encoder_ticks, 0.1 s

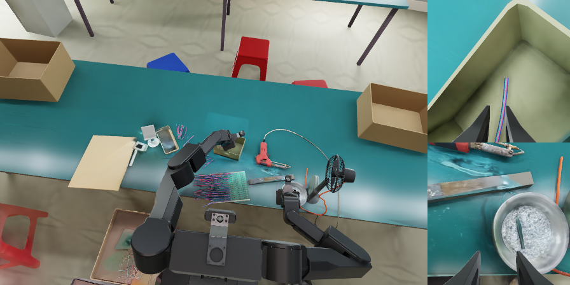R joints -14 59 46 -127 -38 -54 64, 350 -316 103, 57 -11 -82, 1 -99 14, 35. L joints 66 3 -71 27 37 -30 -43, 642 -30 43, 37 -27 -89, -87 -43 -23, 15. Camera -102 18 1269, 52 3 -86, 10 -99 2
1886,2721,2569,597,1616,1436,2772,35,2794,2082,1245,2352,2470,1712,1564,15

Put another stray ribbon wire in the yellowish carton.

1886,2721,2569,597,1616,1436,2772,35,2794,2082,1245,2352,2470,1712,1564,16
